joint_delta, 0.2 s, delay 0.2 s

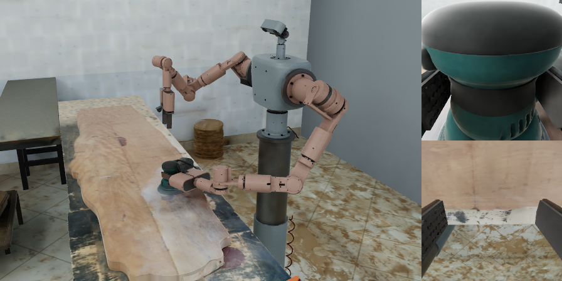R joints -41 58 79 -101 48 138 23, 434 -414 202, 4 0 -100, 1 -100 0, 82. L joints 56 85 -51 -62 -107 36 86, 535 21 116, 38 -92 -10, -92 -39 0, 65. Camera 949 1673 886, -32 -88 -34, -94 34 0

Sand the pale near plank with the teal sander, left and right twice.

L498523521501516472489460
